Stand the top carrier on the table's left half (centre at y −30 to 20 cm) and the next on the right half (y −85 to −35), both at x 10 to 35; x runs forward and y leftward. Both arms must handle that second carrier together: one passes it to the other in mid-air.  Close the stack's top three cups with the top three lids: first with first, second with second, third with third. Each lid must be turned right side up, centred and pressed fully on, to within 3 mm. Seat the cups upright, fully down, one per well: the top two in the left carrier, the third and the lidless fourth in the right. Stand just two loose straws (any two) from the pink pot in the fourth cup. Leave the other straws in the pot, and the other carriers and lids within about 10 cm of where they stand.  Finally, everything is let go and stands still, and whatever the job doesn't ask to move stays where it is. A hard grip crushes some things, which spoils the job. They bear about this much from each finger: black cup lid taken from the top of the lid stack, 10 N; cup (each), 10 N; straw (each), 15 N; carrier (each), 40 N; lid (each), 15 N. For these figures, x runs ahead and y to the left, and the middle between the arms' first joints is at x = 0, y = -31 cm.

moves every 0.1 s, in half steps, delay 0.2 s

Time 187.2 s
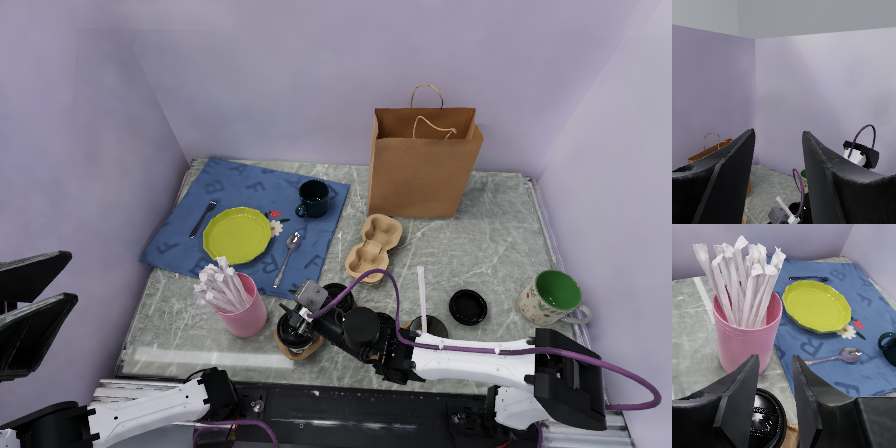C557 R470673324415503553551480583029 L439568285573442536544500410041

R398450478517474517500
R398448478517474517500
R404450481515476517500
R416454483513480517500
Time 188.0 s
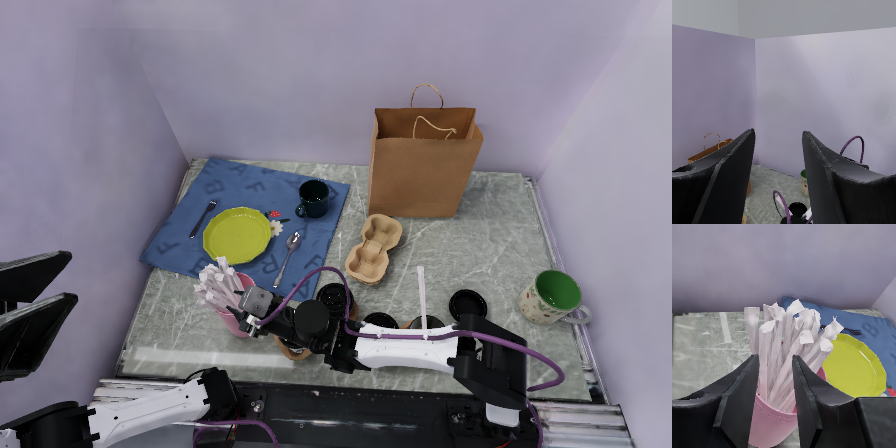C557 R445673323407494537537473589029 L439568285573442536544500410041

R473478486505492512500
R473474488505494512500
R475470486505494512500
R473470486503494512500
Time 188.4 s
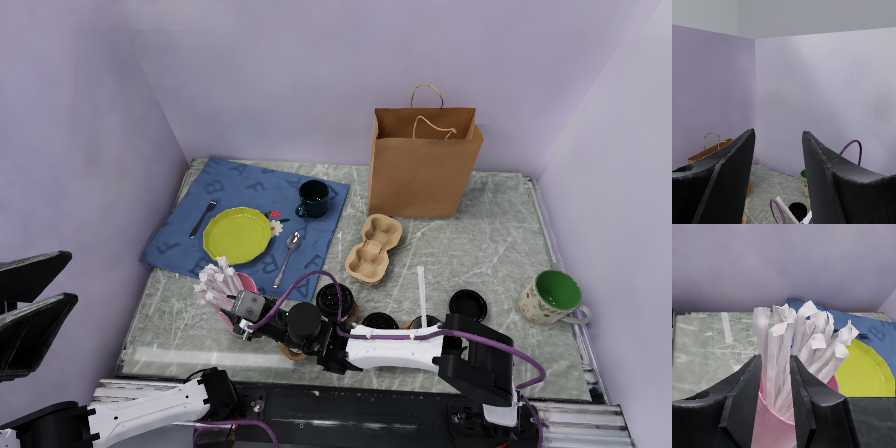C557 R441676323407494535535472589025 L439568285573442536544500410041

R475472486503494512500
R477470488503494512500
R481466489503494512500
R483462489503494512500
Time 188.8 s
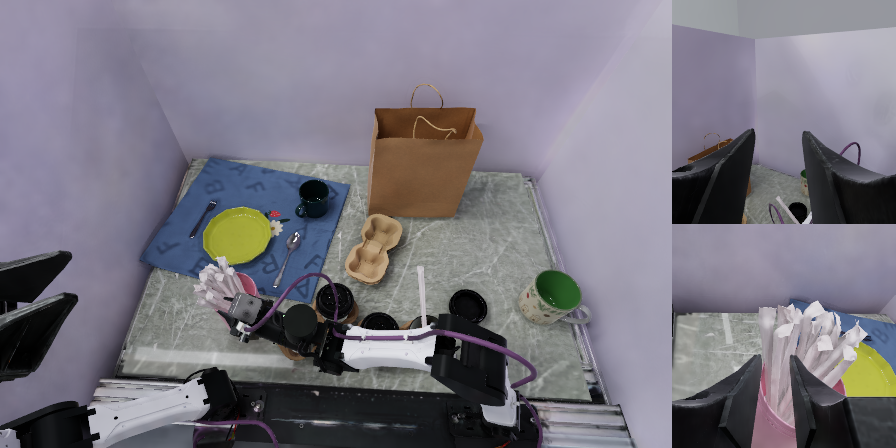C557 R440678322406494535535471589025 L439568285573442536544500410041

R485458489503494512500
R485458489503496512500
R485460489503496512500
R487466491503496510500
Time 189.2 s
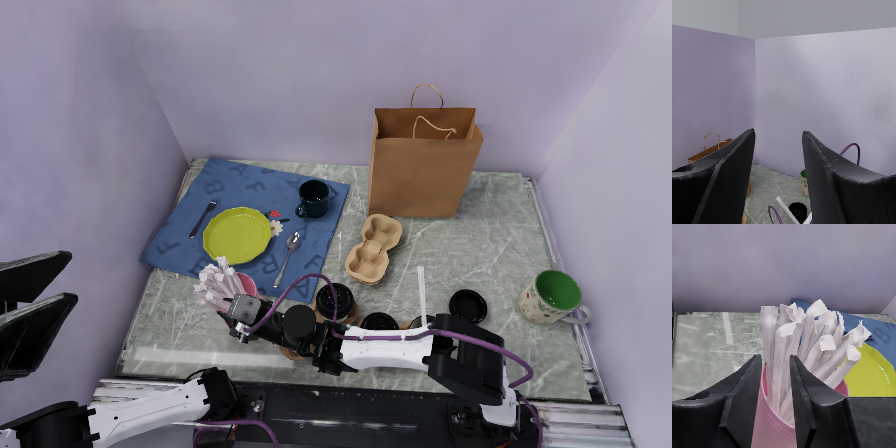C557 R439678322406494534535471589025 L439568285573442536544500410041

R493480491502496506500
R498496496
R500504498
R500506500
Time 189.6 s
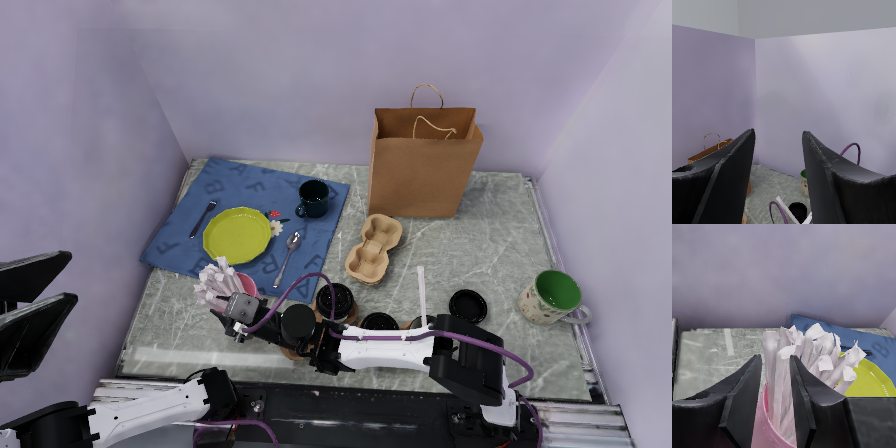C557 R437673321406488532534472590025 L439568285573442536544500410041

R500504500
R500504500
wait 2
R480502504498500496500
R458500507498502494500
R449502512498500494500
R451514514497502492500
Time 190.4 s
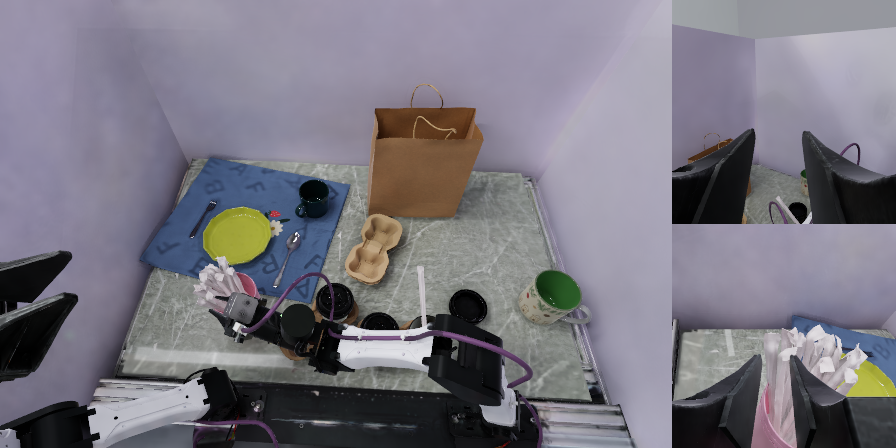C557 R435671321406487532534472590025 L439568285573442536544500410041

R461524515497502492500
R463524517497502492500
R477518512497502492500
R489512509498502494500
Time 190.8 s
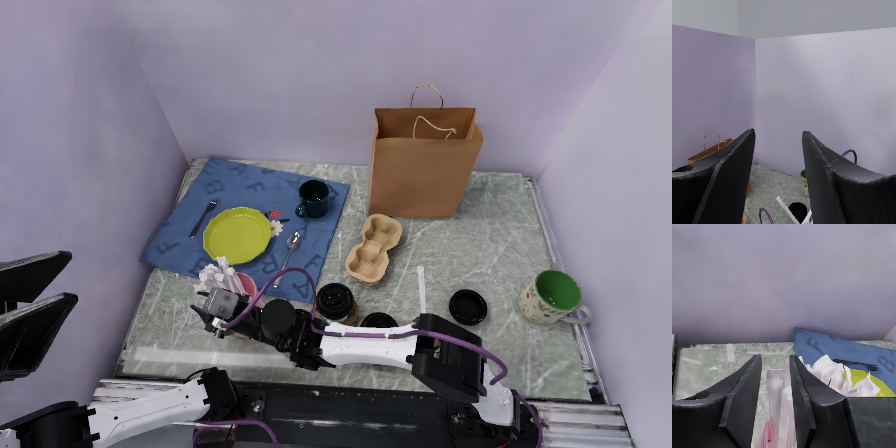C557 R428671323406487531534472590025 L439568285573442536544500410041

R500510506498502494500
R500508506
R500508506
R502508506
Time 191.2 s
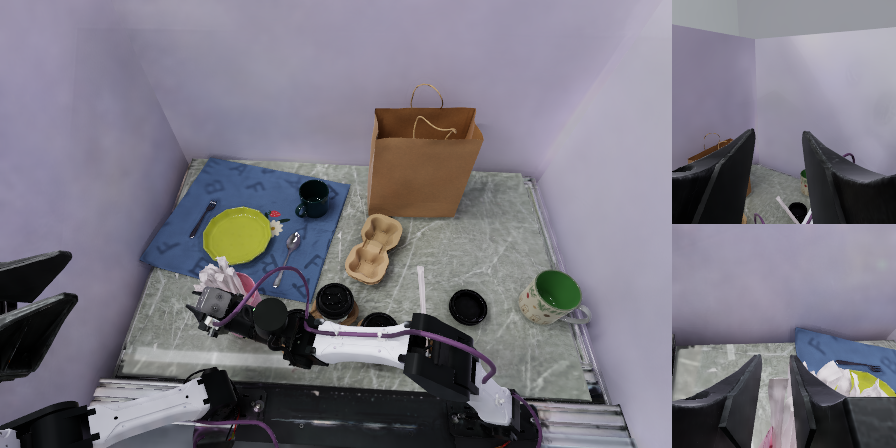C557 R425672323406488531534472590025 L439568285573442536544500410041

R502506504
R502506504
R502502504
R502498504
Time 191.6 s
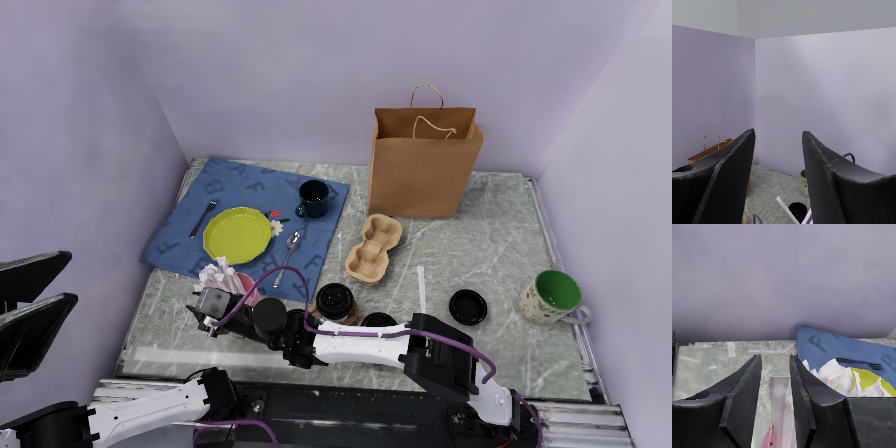C557 R425673323406489531533472590025 L439568285573442536544500410041

R502496504
R500494502
R500494500500500502481
R500494500500500502481
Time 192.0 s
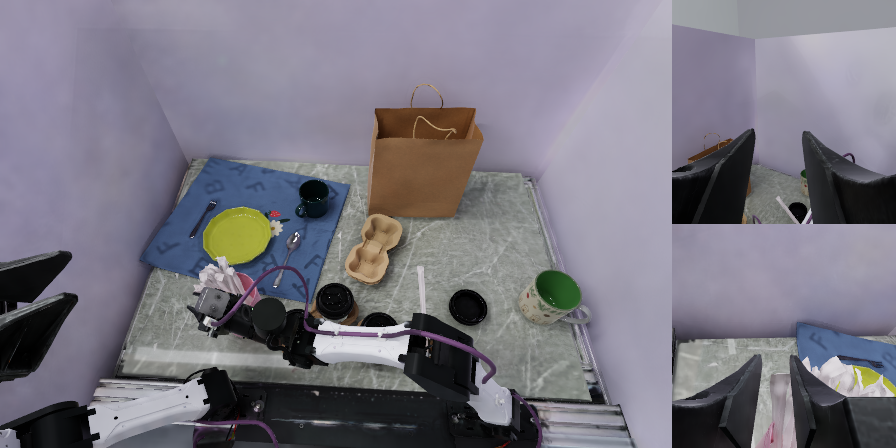C557 R425674323406490531533472590025 L439568285573442536544500410041

R500496502500500502487
R500496500
R500496500
R500496500
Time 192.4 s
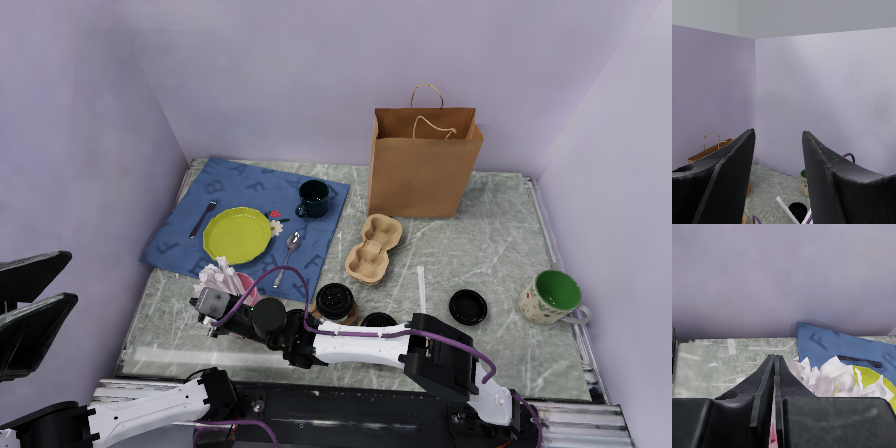C557 R425674323406490531533472590003 L439568285573442536544500410041

R498488498500502500500
R496482496498502496500
R494474494
R494472494498502494500
R493466489497500492500
R493458485497500492500
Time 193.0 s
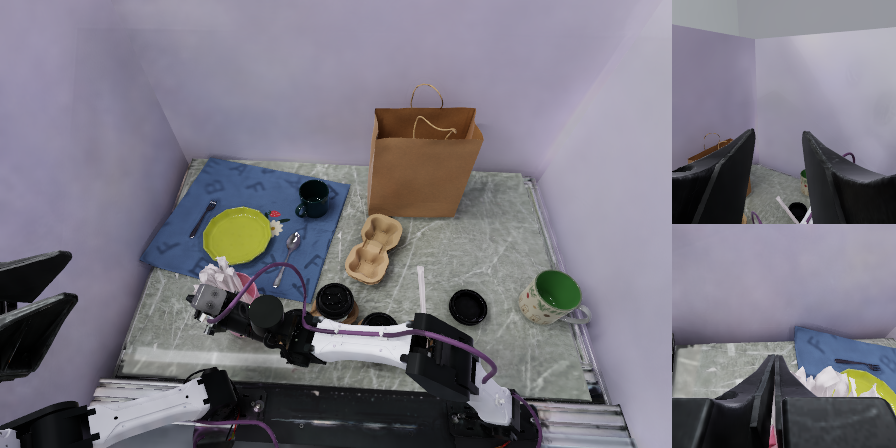C557 R424670324406490532534472590003 L439568285573442536544500410041

R490448481498500494500
R492444481
R492434481500500500500
R492426481500500502500
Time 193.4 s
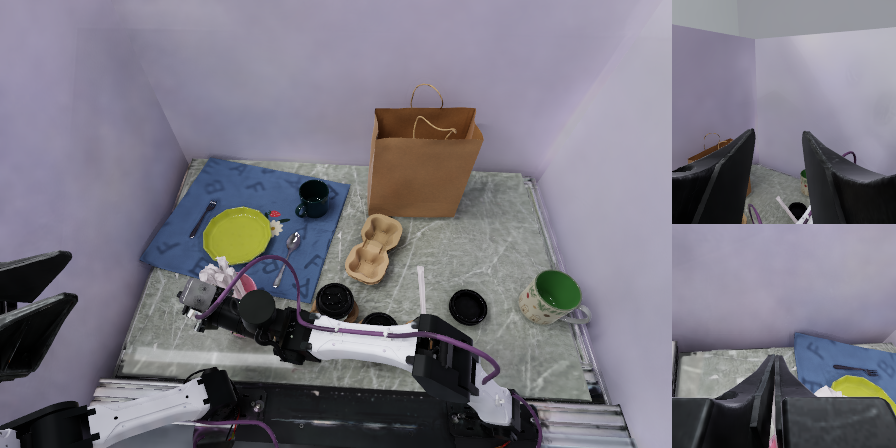C557 R422662322406491532533472590003 L439568285573442536544500410041

R497448486
R499474490
R502506494500502494500
R502518496497502492500
